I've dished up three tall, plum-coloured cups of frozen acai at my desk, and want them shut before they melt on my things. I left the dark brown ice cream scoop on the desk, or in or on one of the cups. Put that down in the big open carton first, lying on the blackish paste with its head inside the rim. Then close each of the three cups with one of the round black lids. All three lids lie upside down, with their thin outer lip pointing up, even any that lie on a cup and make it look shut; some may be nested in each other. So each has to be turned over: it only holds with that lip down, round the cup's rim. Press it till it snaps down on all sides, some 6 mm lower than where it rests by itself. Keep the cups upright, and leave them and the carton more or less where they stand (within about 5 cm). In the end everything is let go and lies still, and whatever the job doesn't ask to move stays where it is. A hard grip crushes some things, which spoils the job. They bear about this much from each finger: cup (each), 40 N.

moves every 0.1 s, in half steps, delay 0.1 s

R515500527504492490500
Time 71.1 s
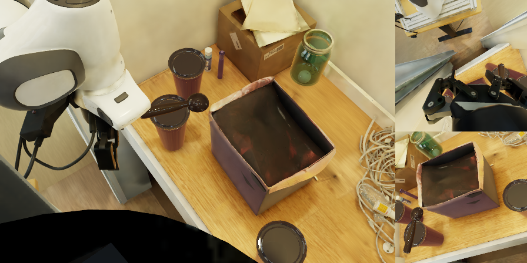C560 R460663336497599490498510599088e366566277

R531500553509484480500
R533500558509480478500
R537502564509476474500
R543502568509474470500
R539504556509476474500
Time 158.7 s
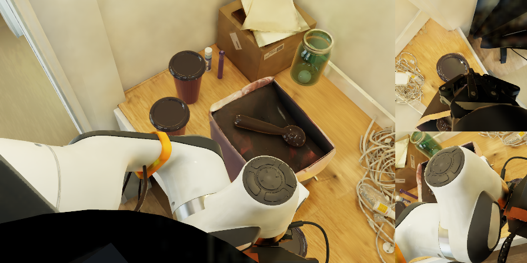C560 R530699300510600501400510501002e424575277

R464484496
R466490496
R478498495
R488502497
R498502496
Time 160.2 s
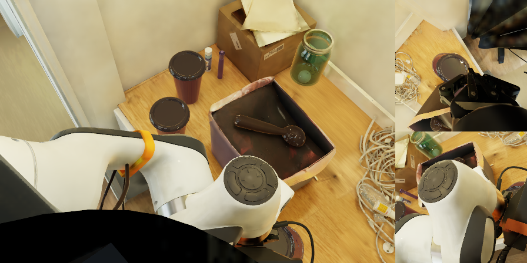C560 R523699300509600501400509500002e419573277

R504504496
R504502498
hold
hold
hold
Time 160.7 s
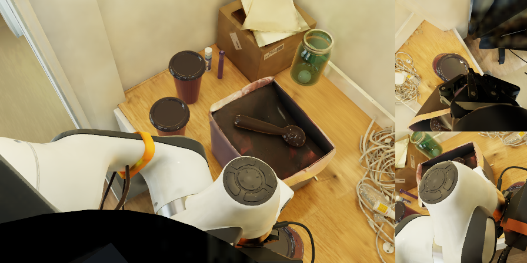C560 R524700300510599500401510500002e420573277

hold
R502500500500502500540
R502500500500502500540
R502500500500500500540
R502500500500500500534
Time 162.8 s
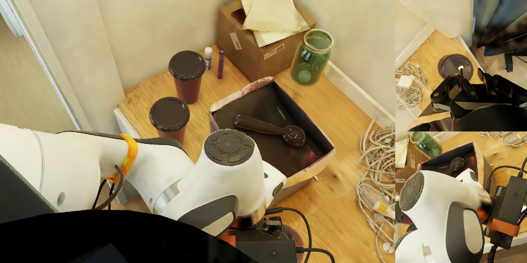C560 R526700300521596482402521500048e420573280

R480492491478508469500
R479492489484506467500
R479496489494504464500
R479496487498504466500
R477498487502504468500
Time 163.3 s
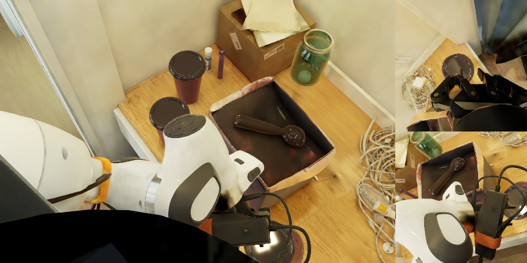C560 R527702300540586469409541499048e419573283

R477496489502502468500
R480494491502502468500
R480494493503502470500
R480494495503502470500
R482494495503502470500
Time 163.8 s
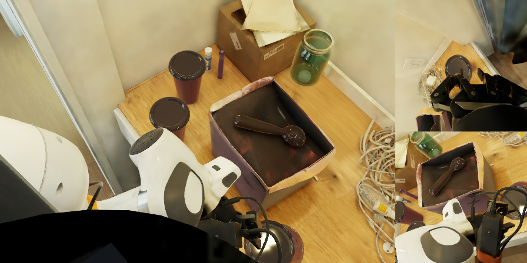C560 R526704299557576469420560499048e419573283

R484490491501504480500
R485488487499504488500
R493484486498504494500
R497484486496504494500
R511484485496504494500
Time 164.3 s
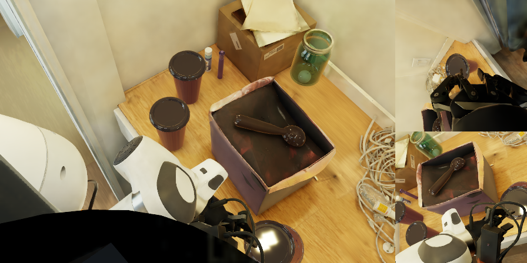C560 R526705300564571471426567501048e419573284

R525484487496504494500
R537484486496502494500
R543488488496502494500
R533492488496502496500
R522496491
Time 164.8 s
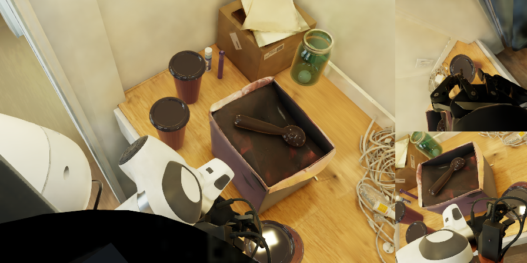C560 R530703300565570471427569501048e420573284

R516478491
R511460489
R515446489496500502500
R517438487496502506500
R517440487499500514500
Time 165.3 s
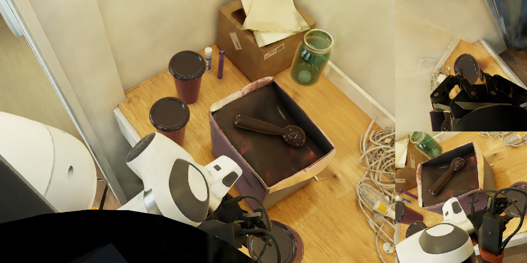C560 R534700300566569470428569501048e420574284

R517446487501496522500
R517458489505494526500
R517466487507494528500
R515476489507492528500
R514480493509492528500
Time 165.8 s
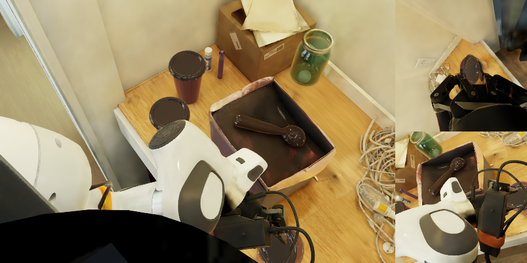C560 R538692299557578473420559502048e419573282

R512486497509492528500
R514490499511492529500
R516496499514490531500
R518500497512490533500
R522506497514490539500
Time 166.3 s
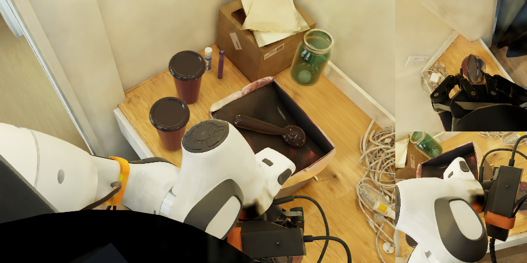C560 R542690299544588481411545502048e420573280

R526508501516490545500
R530512505520490549500
R536514508525490551500
R539520510524492547500
R539522514522492543500
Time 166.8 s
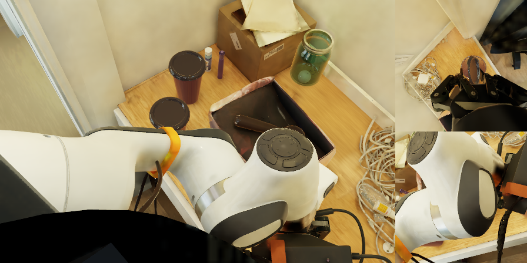C560 R546690298520598491402520502048e428578278

R535526516518494531500
R529526519515494521500
R521518519513496513500
R513510515511496511500
R509502514508496510500
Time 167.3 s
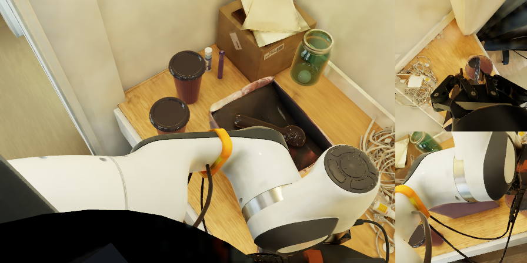C560 R553695298507600496400507502048e439587276

R507498512508496508500
R505496512508496508500
R503498512508496508500
R505498512508496508500
R505498512508496506500
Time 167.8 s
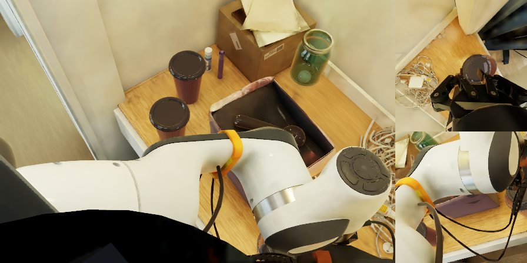C560 R556695298506600497400506502048e442589276

R507498512506496506500
R509496512506496508500
R509496512506494508500
R506496510506494506500
R500496510506496506500
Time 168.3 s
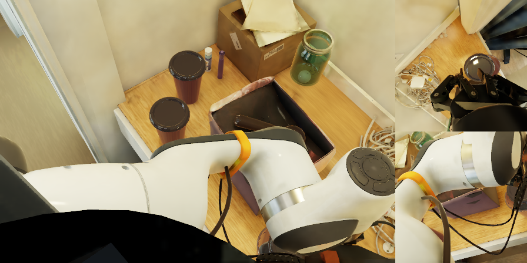C560 R559695298506600497400506502048e444592276

R494496508506496506500
R490496508506496508500
R488496509506496508500
R488496509506496508500
R493496510506496506500
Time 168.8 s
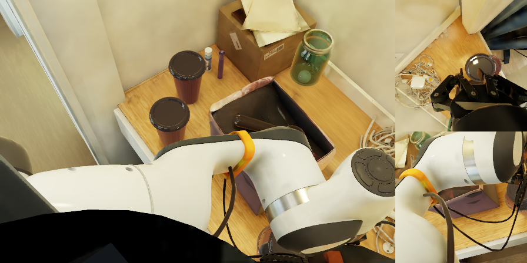C560 R559695298505600498400505502048e445593276

R494498506504498504500
R496500502
hold
hold
hold
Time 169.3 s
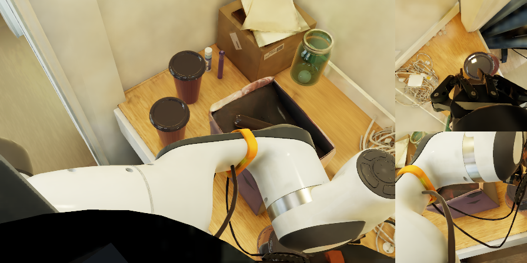C560 R558695299503600500400503501048e445593276

hold
hold
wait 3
R474500499500500496477
R446500499500500494477
R420500498500500492481
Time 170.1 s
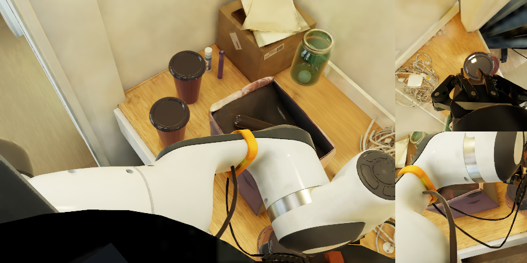C560 R558696300503600500400503501040e444592276

R404496495500500490490
R416490492500502490500
R418488492498502490500
R423490492498504490500
R430492493500504490500
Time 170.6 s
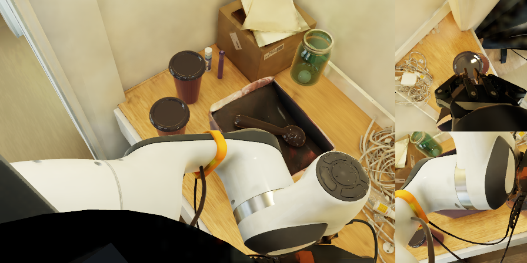C560 R547697300505600501400505499025e437585275

R440492493500504490500
R452498492500504490500
R462502492500504492500
R472502493500504494500
R480504495500506494500
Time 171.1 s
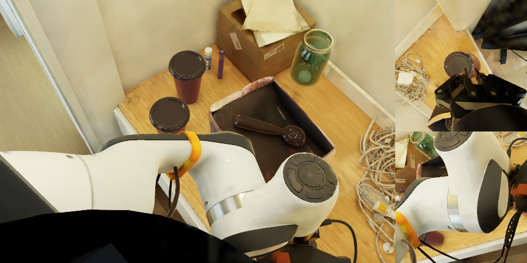C560 R540698300507600500400507498025e431580275

R486506497500506494500
R488504497500504494500
R490506496500504494500
R492510496500504492500
R494508496500504492500
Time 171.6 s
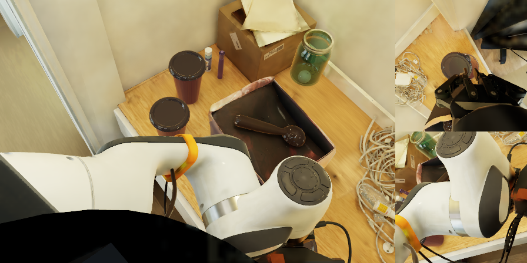C560 R538700300507600501400507499025e431580275

R494506496500504494500
R496502494498504494500
R498500494498504494500
R498500494498504494500
R498500494498504494500
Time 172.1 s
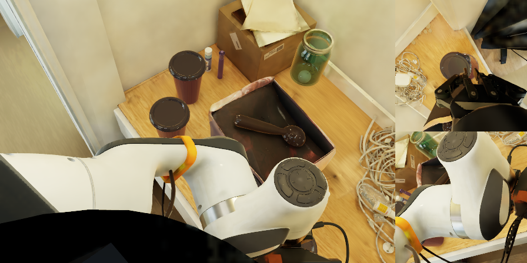C560 R538701300508600501400508499025e431580275

R498500494498502494500
R496498492
R496494492
R496492494
R496494496
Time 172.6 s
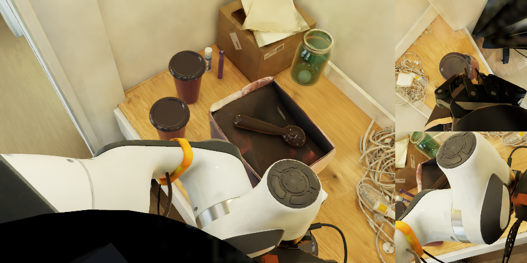C560 R538701300510599500401510500025e431580275

R498496498
hold
hold
hold
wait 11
R502502502500500500475
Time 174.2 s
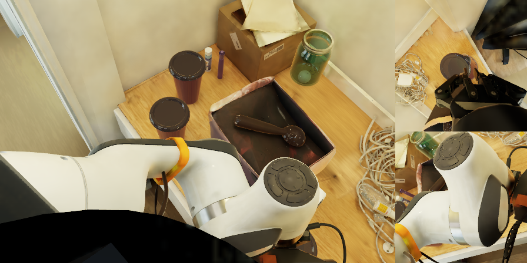C560 R537700299511599500401511500025e430579275

R502502502500500500475
R502502502500500500478
R502502500500500500488
R502502500500500500488
R502502500500500500488
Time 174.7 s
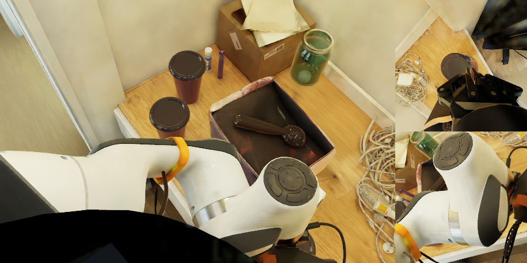C560 R538700299511599500401511500012e430579275

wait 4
R502488500
R500472500
R490470500500502504490
R480470501
R474474501500500506490
R468478502500500508490
R462482504500500508490
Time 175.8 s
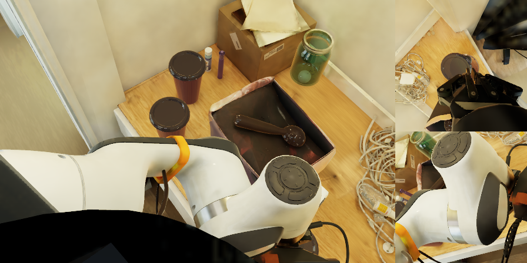C560 R538699299511599499401511500011e429578275

R458484504502500508490
R454486504502500508490
R452486504502502508490
R456484504502502508490
R462484504502502508490
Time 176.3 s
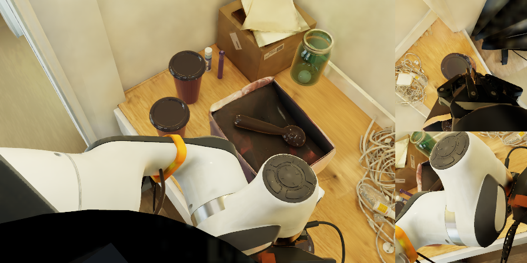C560 R536699299510600499400510500011e428578276

R466482504502502506490
R468482506502502506490
R470482505502502506490
R470482505502502506490
R474484503
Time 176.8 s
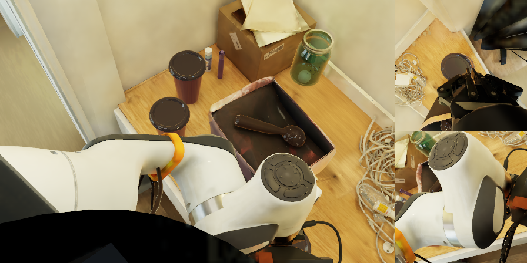C560 R534699299508600499400508500011e427577276

R482488501
R490494496
R498500496
R502504498
R504504500
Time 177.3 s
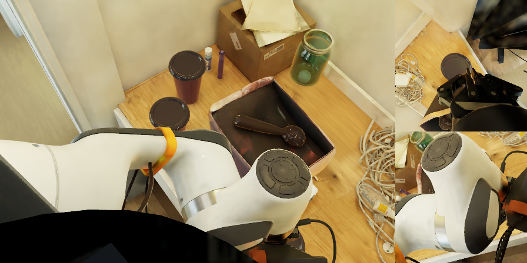C560 R531696300507600499400507501011e425576276

R504504502
R506502502
R506504502
R506504502
R506502502
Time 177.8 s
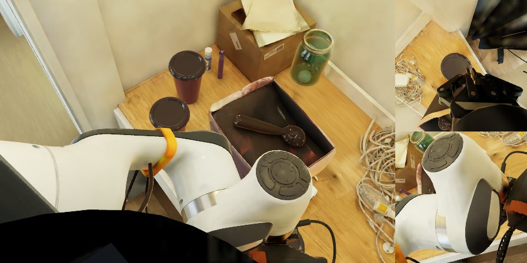C560 R531697299507600499400507501011e425576276

R506504502
R506502502
R506502502
R506502502
R506502502
R506502502
R506500502
R504500502
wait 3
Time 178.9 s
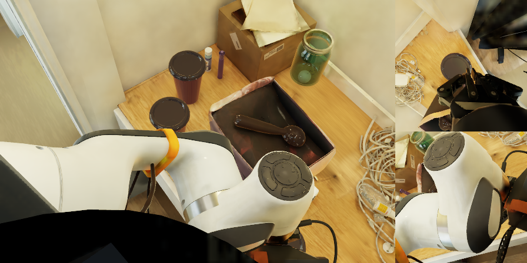C560 R532697300507600500400507501011e425576276

hold
R500504500
R500510500
R500514500
R502518500
R502514500
R502510498
R502506498
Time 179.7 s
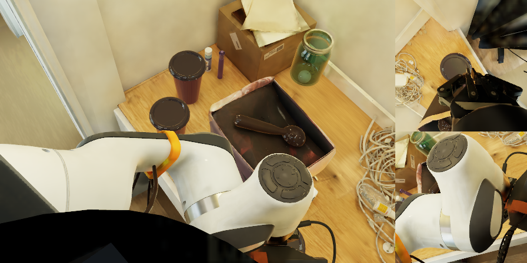C560 R532699300506600500400506500010e426577276

R502502496500500498491
R502502496500500498491
R500502496500500498491
hold
hold
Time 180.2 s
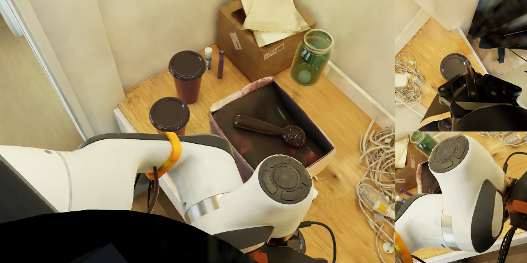C560 R532699300507600500400507501008e427577275

R498502496
R496500496
R496500498
R496500498
hold
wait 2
